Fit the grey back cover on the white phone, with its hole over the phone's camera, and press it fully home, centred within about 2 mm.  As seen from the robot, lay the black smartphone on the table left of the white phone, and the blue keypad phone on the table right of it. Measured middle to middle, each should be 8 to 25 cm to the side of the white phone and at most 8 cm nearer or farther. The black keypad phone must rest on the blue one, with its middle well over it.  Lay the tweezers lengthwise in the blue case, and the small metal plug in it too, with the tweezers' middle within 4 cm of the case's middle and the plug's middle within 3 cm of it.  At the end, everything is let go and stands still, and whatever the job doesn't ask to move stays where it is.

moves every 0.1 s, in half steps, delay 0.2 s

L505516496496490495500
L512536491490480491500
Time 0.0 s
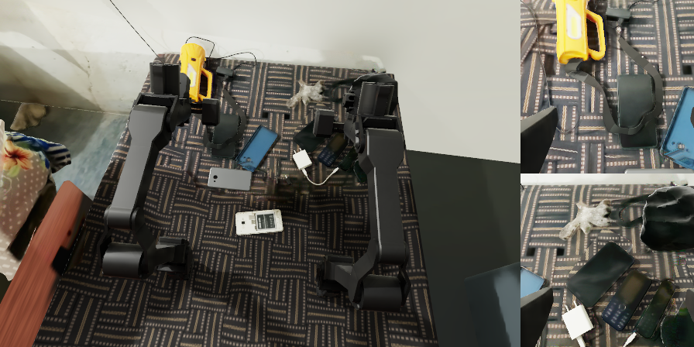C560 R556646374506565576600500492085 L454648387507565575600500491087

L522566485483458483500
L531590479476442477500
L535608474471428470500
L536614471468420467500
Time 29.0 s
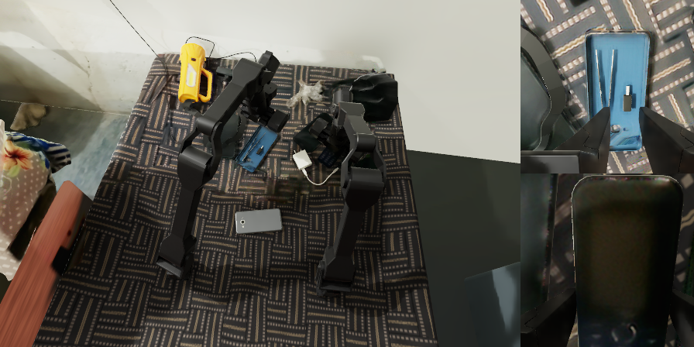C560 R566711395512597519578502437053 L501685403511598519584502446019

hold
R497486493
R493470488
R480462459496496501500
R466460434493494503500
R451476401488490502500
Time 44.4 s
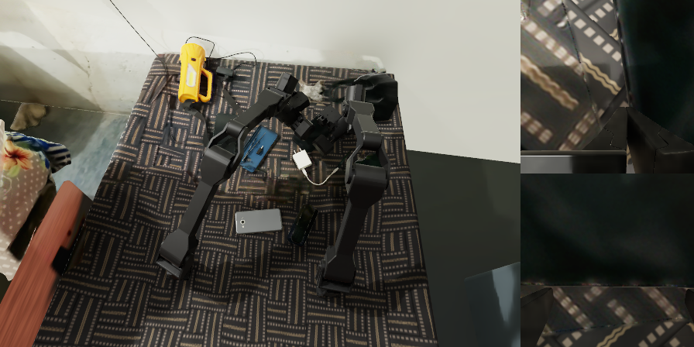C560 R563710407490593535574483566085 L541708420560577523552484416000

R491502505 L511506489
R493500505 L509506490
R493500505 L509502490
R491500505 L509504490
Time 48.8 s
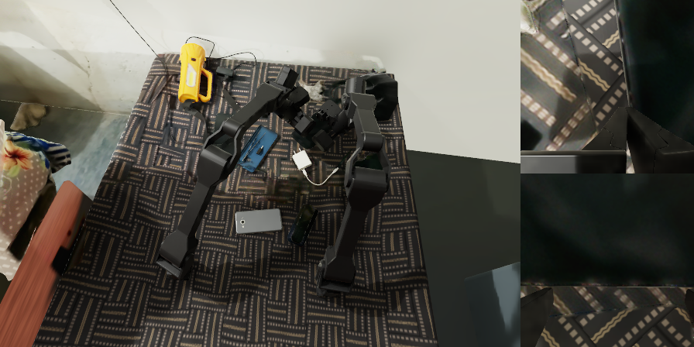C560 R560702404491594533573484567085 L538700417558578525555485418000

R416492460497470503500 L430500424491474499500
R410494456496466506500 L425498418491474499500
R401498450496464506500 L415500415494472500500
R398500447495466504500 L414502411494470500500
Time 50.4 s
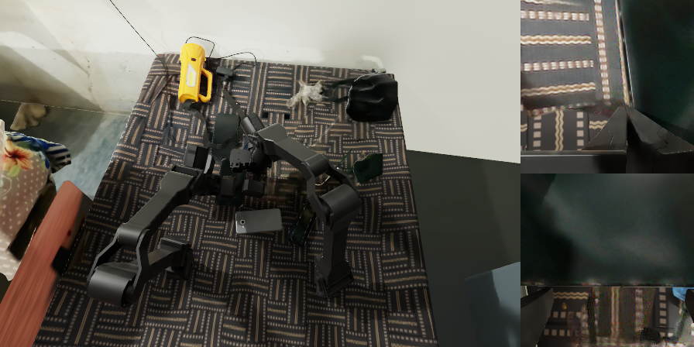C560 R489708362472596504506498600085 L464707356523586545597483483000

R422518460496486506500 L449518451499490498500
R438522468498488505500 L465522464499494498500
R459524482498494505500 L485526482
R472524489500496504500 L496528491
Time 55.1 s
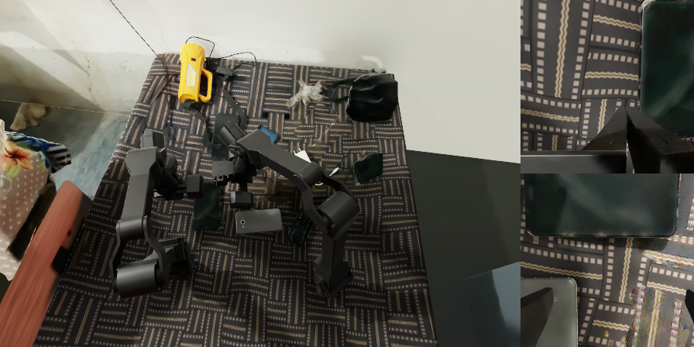C560 R481703351473596499492498600085 L440699343506599512600493505000

hold
hold
hold
hold
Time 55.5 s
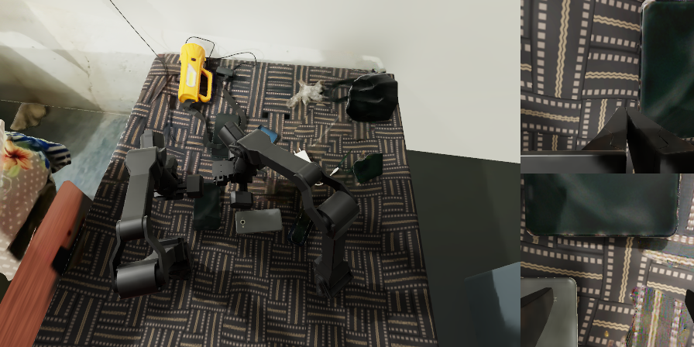C560 R481703351473596499492499600085 L440699343506599512600493505000

hold
hold
hold
hold
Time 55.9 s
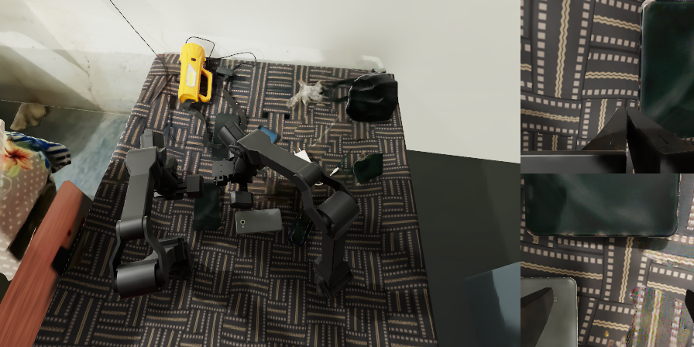C560 R481703351473596499492499600085 L440699343506599512600493505000

done
